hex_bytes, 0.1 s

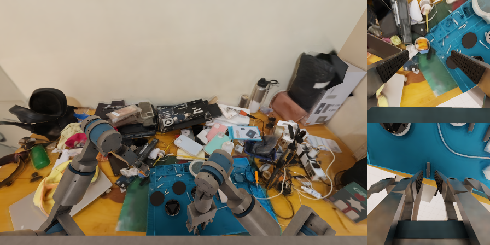R 51 716 186, 0 100 0, 93 0 36, 28. L -207 646 404, 14 97 22, 87 -1 -50, 93. Base. Camera 766, 0 67 74, 100 1 0

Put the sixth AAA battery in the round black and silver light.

7EF7F47FA803806813AEE800800800800800800017800800800
